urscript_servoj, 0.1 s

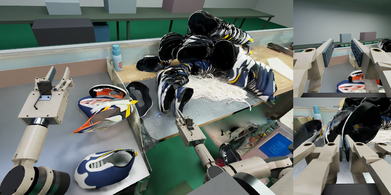R joints 120 -56 9 108 -58 -88 -80, 489 -414 100, 96 -22 -15, -22 -98 2, 5. L joints -123 -109 161 -91 69 59 -64, 625 41 353, 94 -31 14, -31 -95 -4, 33. Base. Head -26 45. Camera 164 -25 631, 63 -37 -69, -43 -90 9
servoj([2.0898, -0.9852, 0.1557, 1.8923, -1.0180, -1.5399, -1.3947]) # right
rq_move(240) # right
servoj([-2.1464, -1.8981, 2.8045, -1.5849, 1.2053, 1.0302, -1.1158]) # left
rq_move(142) # left
set_base([0.000, 0.000, 0.0000])
set_head([-0.4499, 0.7794])

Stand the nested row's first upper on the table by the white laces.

servoj([2.0701, -0.9774, 0.1517, 1.9150, -1.0444, -1.5641, -1.4014]) # right
rq_move(255) # right
rq_move(141) # left
set_base([0.000, 0.000, 0.0004])
set_head([-0.4485, 0.7785])
